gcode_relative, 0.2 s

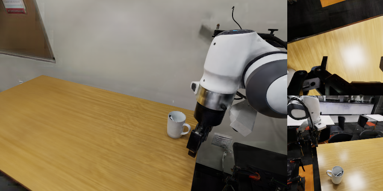R 399 28 217, 4 9 -100, 34 94 10, 88. Camera 445 384 618, 30 -79 -54, -94 -35 -1

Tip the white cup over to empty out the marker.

G91 G1 X2.6 Y-20.5 Z-3.2 A-0.5 B-0.4 C-1.1 S88.4
